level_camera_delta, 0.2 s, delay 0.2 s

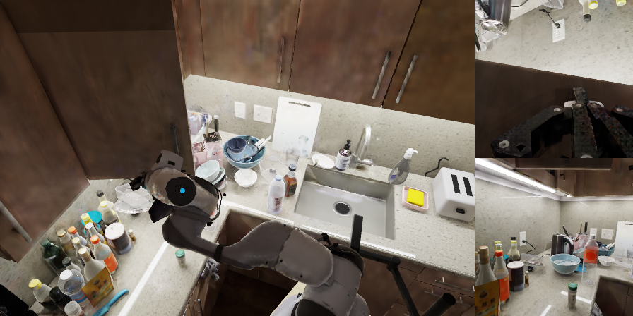R -304 738 709, -51 54 67, -80 -1 -60, 0. Camera 1356, 0 68 73, 100 0 0

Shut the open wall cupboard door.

R490492547502495499501
